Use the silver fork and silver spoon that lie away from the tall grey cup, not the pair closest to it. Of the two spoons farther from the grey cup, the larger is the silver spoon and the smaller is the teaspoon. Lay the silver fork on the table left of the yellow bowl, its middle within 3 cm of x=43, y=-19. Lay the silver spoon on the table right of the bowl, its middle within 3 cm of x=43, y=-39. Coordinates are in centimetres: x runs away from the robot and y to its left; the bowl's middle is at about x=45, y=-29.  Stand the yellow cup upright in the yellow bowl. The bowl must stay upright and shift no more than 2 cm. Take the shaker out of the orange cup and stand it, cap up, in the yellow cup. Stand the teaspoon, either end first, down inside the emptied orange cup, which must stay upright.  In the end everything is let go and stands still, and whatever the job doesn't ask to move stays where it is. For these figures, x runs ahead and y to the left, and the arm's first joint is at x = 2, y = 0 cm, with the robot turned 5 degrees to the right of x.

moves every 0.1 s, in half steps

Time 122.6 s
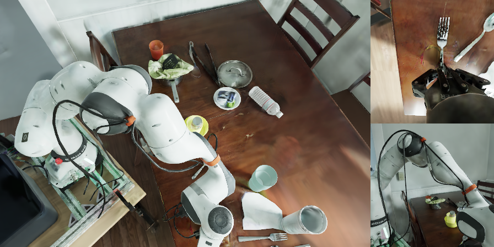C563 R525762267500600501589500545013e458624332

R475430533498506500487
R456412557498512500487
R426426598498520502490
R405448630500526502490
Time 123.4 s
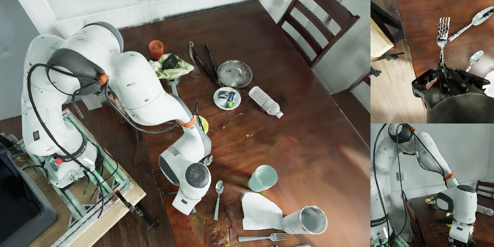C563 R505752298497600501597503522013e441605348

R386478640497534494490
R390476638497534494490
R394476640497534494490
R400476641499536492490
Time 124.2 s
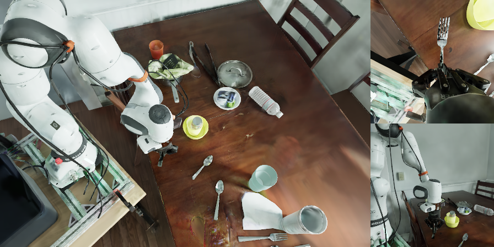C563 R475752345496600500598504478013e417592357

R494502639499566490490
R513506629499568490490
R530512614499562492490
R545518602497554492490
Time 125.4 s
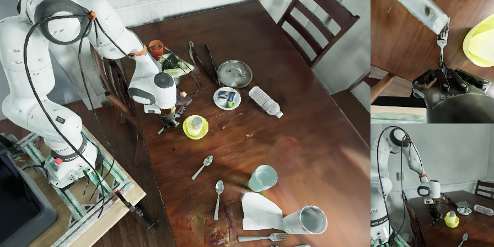C563 R480759380499600500577501437013e416600378

R531522509
R525518506
R522512504
R522508502
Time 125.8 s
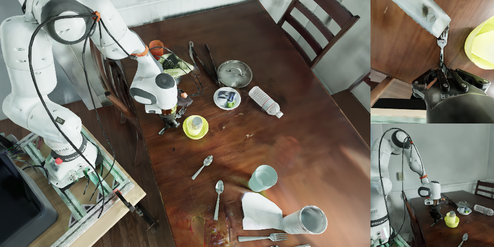C563 R480762381498600499576501435013e418602380

R524504502
R526502501
R526502501
R526502503
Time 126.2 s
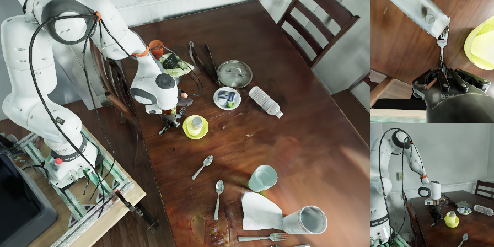C563 R481762381499600500577501436013e418602380

R522502502
R516504500
R508504499
hold
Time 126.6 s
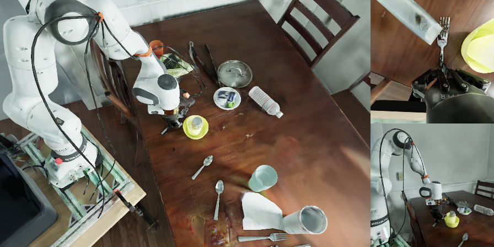C563 R483762381500600500577500436013e419603380

hold
hold
hold
hold
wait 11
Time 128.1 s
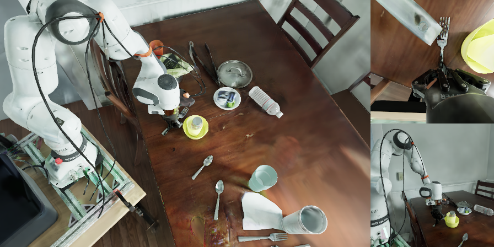C563 R483762381500600500577500437013e419604381

R496498500500500500519
R496498500500500500519
R487478489500500500519
R478458478500500500511
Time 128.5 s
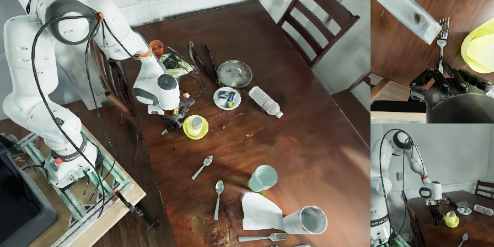C563 R483762380500600500577499437031e419603380

R486432445500494502500
R494410418500490502500
R527422389502486504500
R549442374507482505500
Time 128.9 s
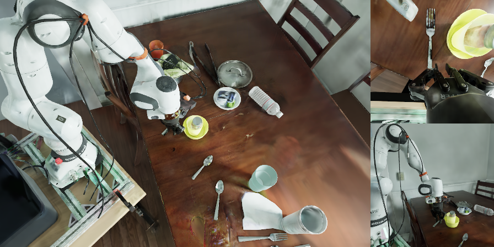C563 R487752367503600498581496441032e416597372

R571464366507476507500
R588478356503472506500
R601482353501470506500
R610488354499468506500
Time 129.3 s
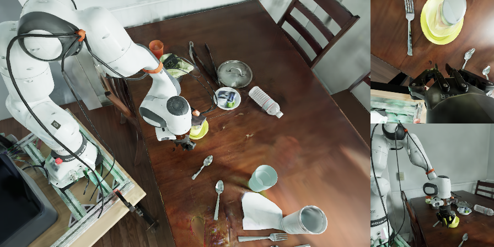C563 R498747346503600502587498450032e422596362

R613494352497468506500
R613500352495466509500
R613506350493466509500
R613510350493466509500
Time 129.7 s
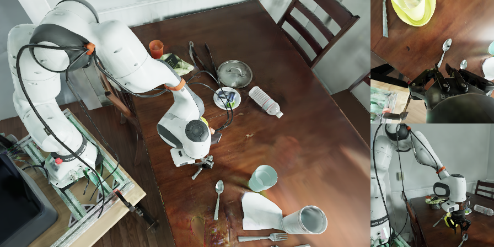C563 R515743324505600502593497463032e432600357

R611512350493466511500
R611514350495466511500
R601528365495470511500
R590544380495472511500
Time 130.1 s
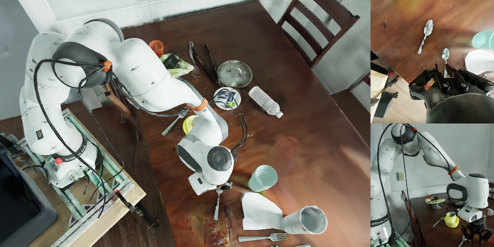C563 R530742302505600502597495476032e444608351

R567570413495478513500
R552588442495484513500
R535592468497488512500
R523588486499492510500
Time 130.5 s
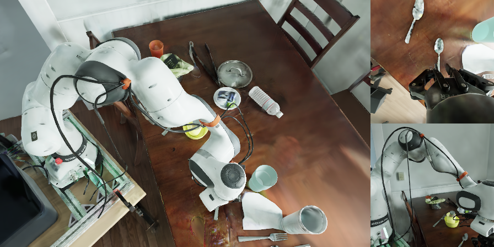C563 R537751293503600500598497482032e453617347

R515574492499494508500
R512560495501496506500
R509548493
R507542493
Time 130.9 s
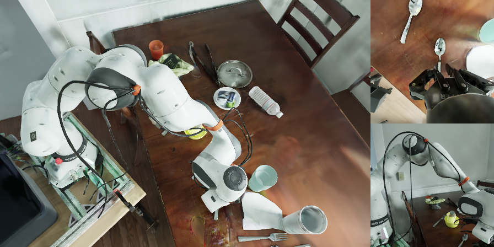C563 R537757294501600500599499483032e457622347

R501536492
R497534494
R497530494
R497526494
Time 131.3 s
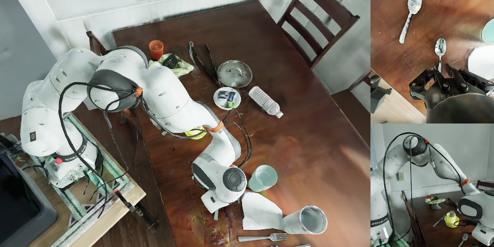C563 R537759294501600500599499483032e457623346

R499524494
R499522494
R499522494
R499522494
R499520492
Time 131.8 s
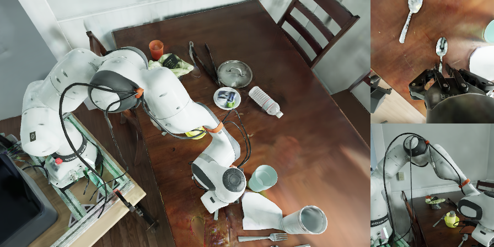C563 R536760294500600501599500484032e458624346

R503514494
R506508495
R506502499
hold
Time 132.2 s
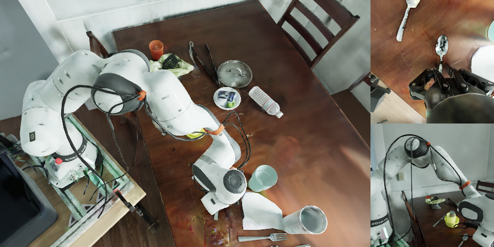C563 R537762293500600500599500484032e459626346

hold
R498496502
R496498500
R496498500
R496498500
R496498502
R496498502
R496498502
R496498502
R496498502
R496498502
R496498502
R496498502
R496498502
R496498502500500500468
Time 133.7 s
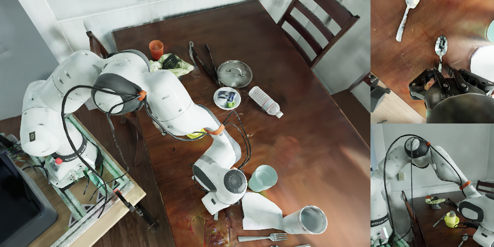C563 R537762293500600500599500484030e459626346

R496498500500500500468
R496498500500500500471
R496498500500500500480
R494474503500500500490
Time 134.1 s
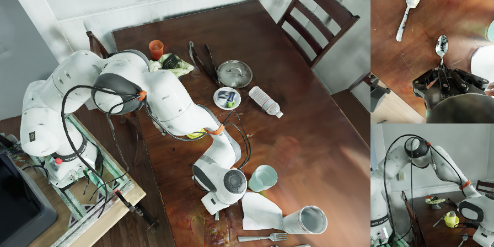C563 R537762293500600500599500484009e458625346

R492452505500500500490
R490426537500508500490
R487408566498516502490
R482426614498528502490
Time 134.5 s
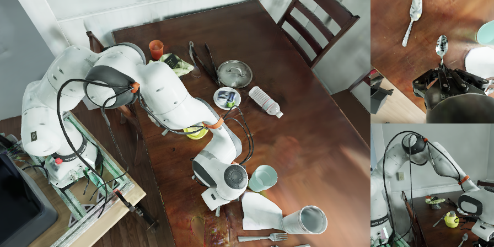C563 R537754298501600502598499480009e455621349

R475452649496536502490
R467478668496542504490
R463492669494544505490
R468496658492544503490
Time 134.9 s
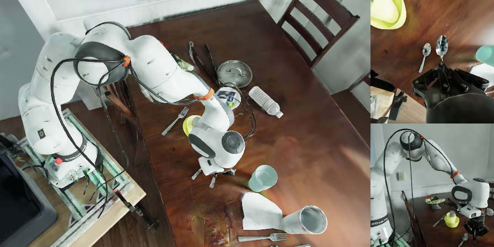C563 R534750325499600504592503461009e447614360

R473494648490546499490
R481496625492542497490
R487498606492538497490
R496512575494530497490
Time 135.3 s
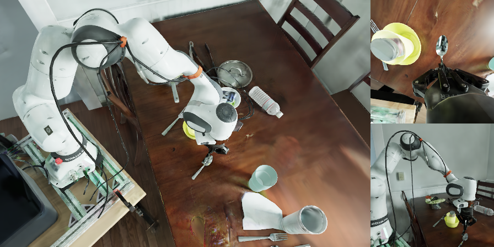C563 R529751348497600502583504445009e442613370

R505524550493524495490
R513534525495518494490
R519544510495514494490
R520546498493510495490
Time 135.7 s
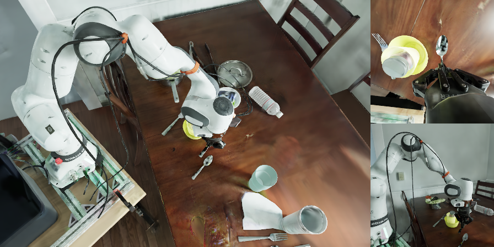C563 R528754354497600503579504439009e441614373

R523546494493508495490
R525540493493506495490
R530534495495504494490
R528526495495504492490
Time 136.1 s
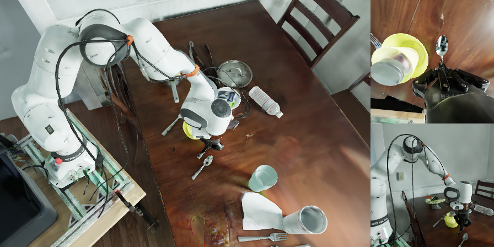C563 R527759354497600501578503438009e442617374

R523522494497504492490
R523518494497504494490
R521514494497502494490
R523512494495502494490
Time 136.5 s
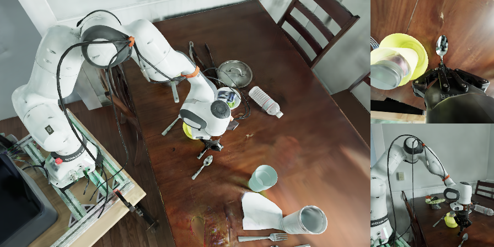C563 R527760354497600502578503437009e443617374

R524510496495502494490
R524510496495502494490
R524510496495502494490
R522510496497502494490
R518508498
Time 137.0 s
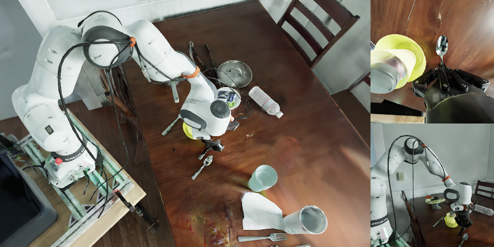C563 R528761353499600500578501437009e444618375

R512506499
R506502499
hold
hold
